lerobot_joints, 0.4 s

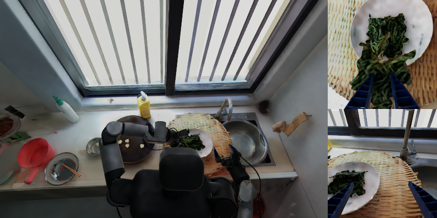R joints 38 -20 -30 -128 81 -40 26, 313 -355 149, 93 24 -28, 25 -97 -1, 102. L joints -97 45 -91 -108 -104 -43 -110, 370 -71 118, 19 -46 -87, -95 -31 -4, 30. Camera -99 30 1244, 55 1 -84, 2 -100 1
{"right_j1.pos": 38.2, "right_j2.pos": -20.3, "right_j3.pos": -30.1, "right_j4.pos": -127.8, "right_j5.pos": 81.0, "right_j6.pos": -40.3, "right_j7.pos": 26.2, "right_grip.pos": 100, "left_j1.pos": -96.7, "left_j2.pos": 45.4, "left_j3.pos": -90.8, "left_j4.pos": -108.3, "left_j5.pos": -104.0, "left_j6.pos": -43.0, "left_j7.pos": -110.0, "left_grip.pos": 30}

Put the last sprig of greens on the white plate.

{"right_j1.pos": 38.2, "right_j2.pos": -20.3, "right_j3.pos": -30.1, "right_j4.pos": -127.8, "right_j5.pos": 81.0, "right_j6.pos": -40.3, "right_j7.pos": 26.2, "right_grip.pos": 100, "left_j1.pos": -92.7, "left_j2.pos": 20.5, "left_j3.pos": -83.6, "left_j4.pos": -100.7, "left_j5.pos": -127.0, "left_j6.pos": -60.0, "left_j7.pos": -148.2, "left_grip.pos": 24}
